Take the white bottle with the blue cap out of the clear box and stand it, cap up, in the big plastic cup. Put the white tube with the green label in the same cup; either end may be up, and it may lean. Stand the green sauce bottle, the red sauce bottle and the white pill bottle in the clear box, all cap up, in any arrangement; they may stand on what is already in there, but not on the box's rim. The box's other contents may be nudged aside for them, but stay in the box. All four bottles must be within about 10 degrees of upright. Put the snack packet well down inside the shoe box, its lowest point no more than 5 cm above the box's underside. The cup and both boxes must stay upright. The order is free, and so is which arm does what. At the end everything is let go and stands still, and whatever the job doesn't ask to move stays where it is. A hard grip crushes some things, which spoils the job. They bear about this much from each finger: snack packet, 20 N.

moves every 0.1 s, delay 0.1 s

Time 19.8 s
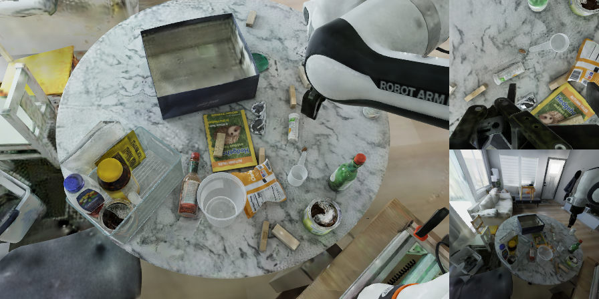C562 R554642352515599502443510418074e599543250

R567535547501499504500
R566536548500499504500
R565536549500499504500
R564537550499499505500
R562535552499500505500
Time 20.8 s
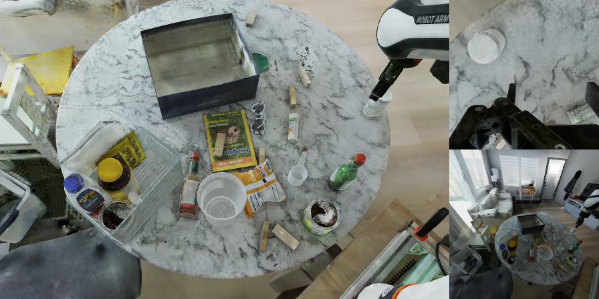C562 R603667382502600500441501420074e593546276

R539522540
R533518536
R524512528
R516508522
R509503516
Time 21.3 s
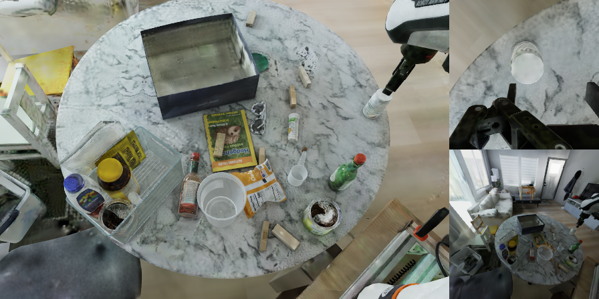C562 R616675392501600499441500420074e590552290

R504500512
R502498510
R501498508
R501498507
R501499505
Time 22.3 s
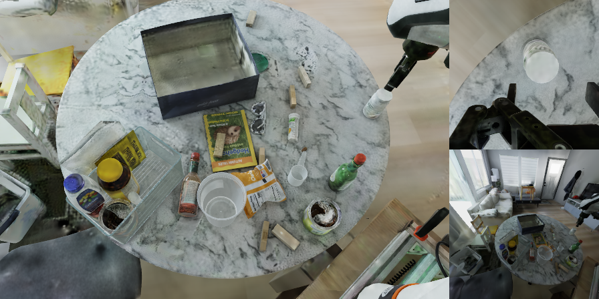C562 R618676396501600500441501419074e590554294

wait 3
R501505499
R502511499
R504526499
R506539499
R506544501
R506545501
R504535501
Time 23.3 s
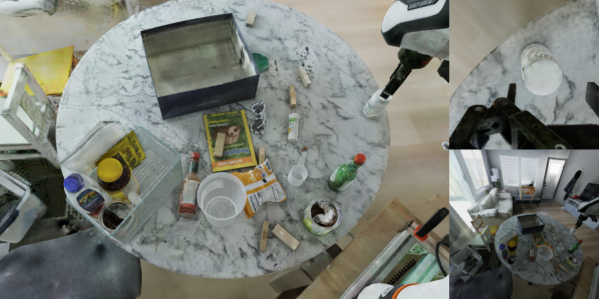C562 R619685395499600498441498419074e590557298

R502525502
R501513502
R501504503
R502500503
R502499503
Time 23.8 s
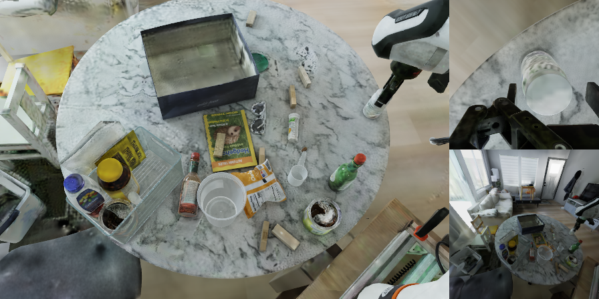C562 R619694395500600498441498419074e589561303

R502499502
R501499502
hold
hold
R500500498
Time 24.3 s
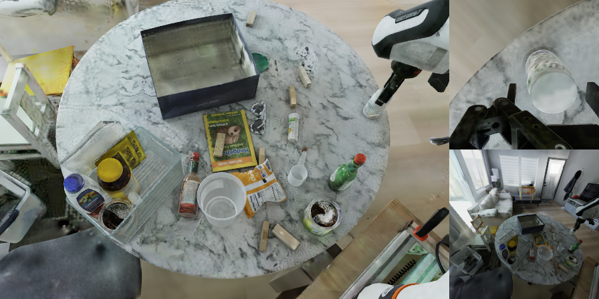C562 R620693396501600500441500419074e589561303

R500500497
R499500497
R499499498
R499498498
R499498499
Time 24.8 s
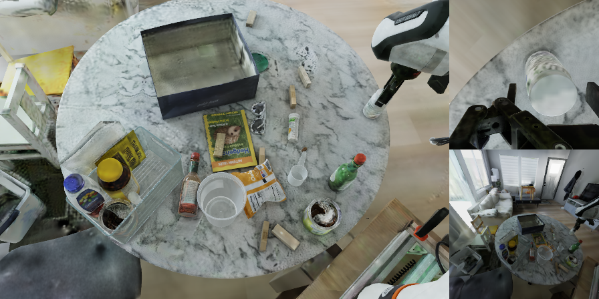C562 R620694396501600500441500419074e589561303

R499497499
R499498499
hold
hold
hold
hold
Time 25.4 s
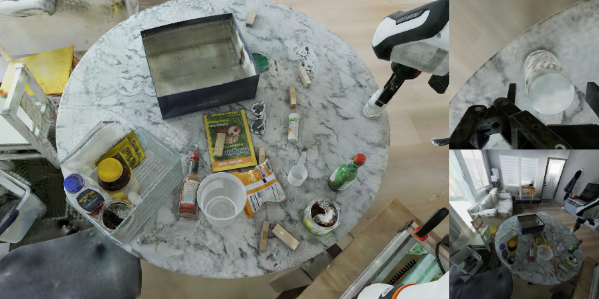C562 R619693395500600500441500419074e589560303

hold
R501500501500500500460
R501500501500500500460
R501500501500500500460
R501500501500500500460
R501500501500500500460
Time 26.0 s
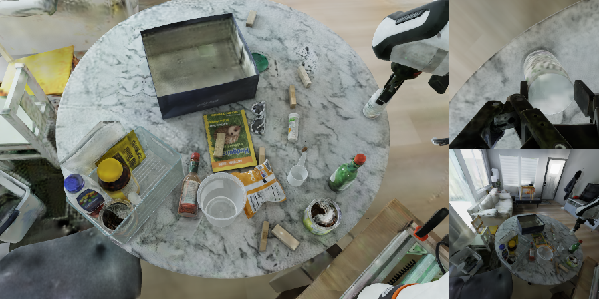C562 R619693395500600500441500419049e589560303

R500500501499500500460
R500500501499500500460
R500500501499500500460
R500500501
R500500501
R500500501
R500500501
R501501501
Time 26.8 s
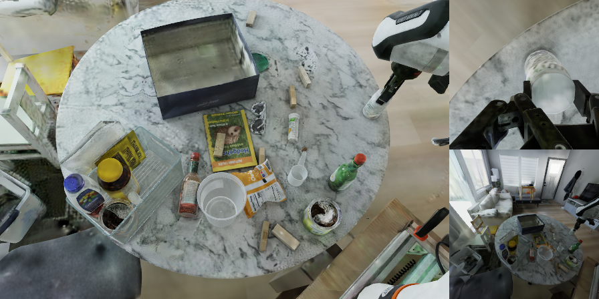C562 R619693395500600500441500419047e589560303

hold
hold
R501502501
R500495500
R500489500
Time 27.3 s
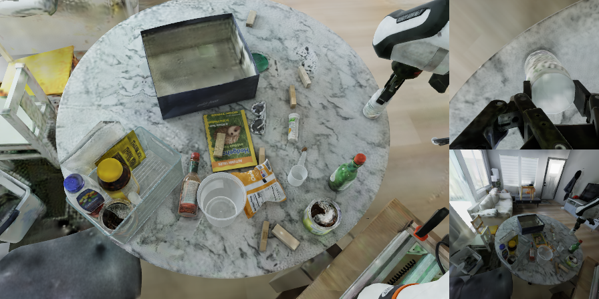C562 R620693395500600499441500419047e589560302

R491475496
R483463491
R463453481
R445448471501500500490
R429451461
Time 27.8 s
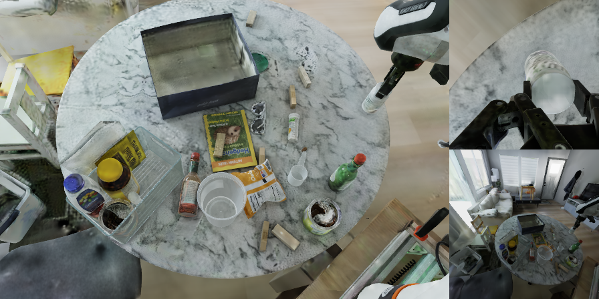C562 R614685396500600499442499418047e589557298

R421456452501499500490
R419463447
R419467446500499500490
R420471447
R421473448501499499490
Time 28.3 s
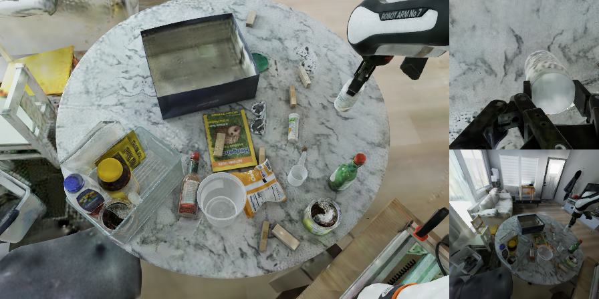C562 R585670385499600499445499417047e588548281

R422476449
R422478450501499499490
R423479451
R424480452501499499490
R425482454
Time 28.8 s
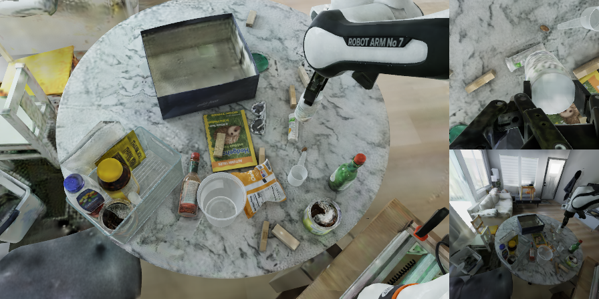C562 R552662371499600499447498415047e588544269

R425483454501499499490
R426485456501499499490
R425485458501499498490
R424485460501499498490
R422486462
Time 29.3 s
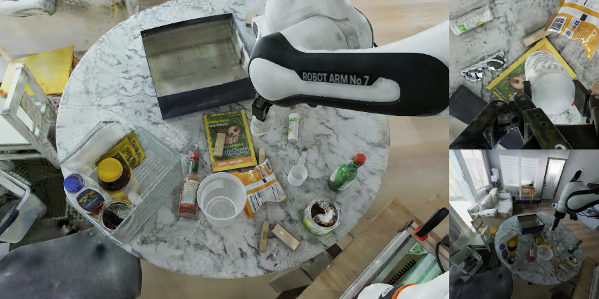C562 R522656355499600499451498413047e586544265

R421488464501499499490
R419492466
R418495467500500498490
R417497467500500498490
R417499469
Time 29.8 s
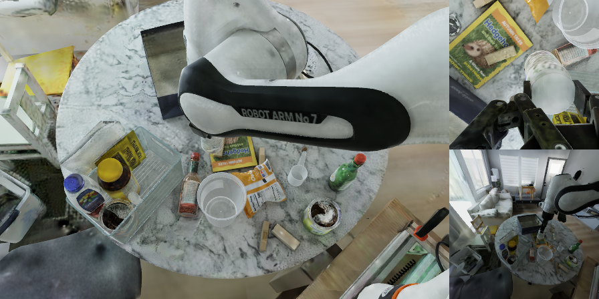C562 R491650340498600499454499411047e578545266

R418501470501500498490
R427505475
R434507478501500497490
R447511484502501497490
R456514488502501498490
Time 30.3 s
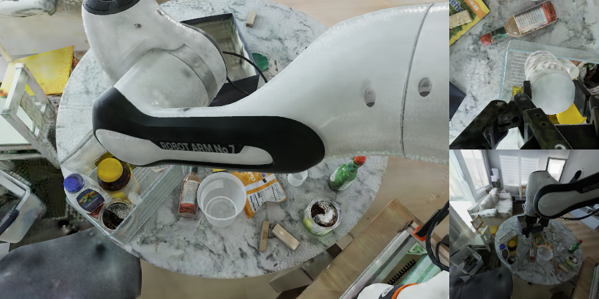C562 R464650328498600498456497410047e566550271

R469514493502502498490
R479513496502502498490
R488508499502501498490
R494504500503501498490
R497502499503501498490
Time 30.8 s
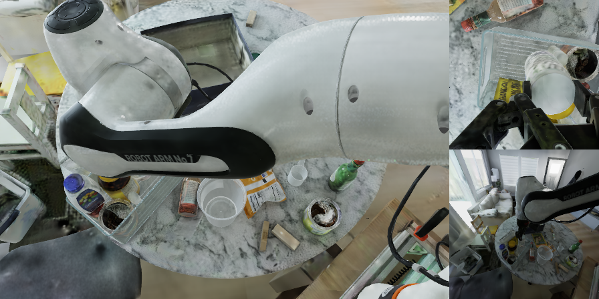C562 R454654326498600497456497410047e558554274

R498501498503501498490
R499501497503501498490
R499501497503501498490
R499501497
hold
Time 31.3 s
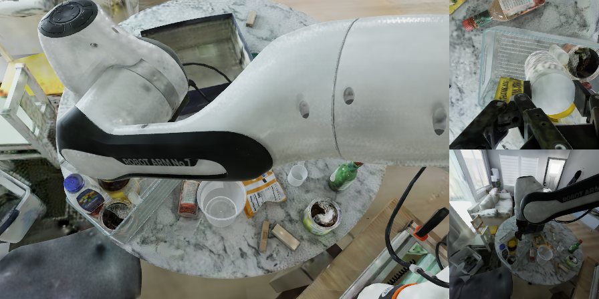C562 R453654326500600499455499410047e558555274

hold
R501501503
R501500503
hold
hold
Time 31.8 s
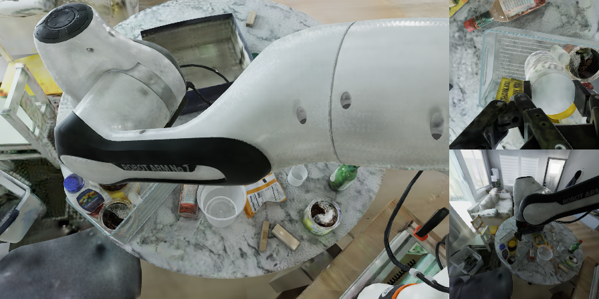C562 R453654326500600500455501411047e557555274

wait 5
R500503501
R500505502
R501513503
R501519504499499500490
R500530504
R499538504
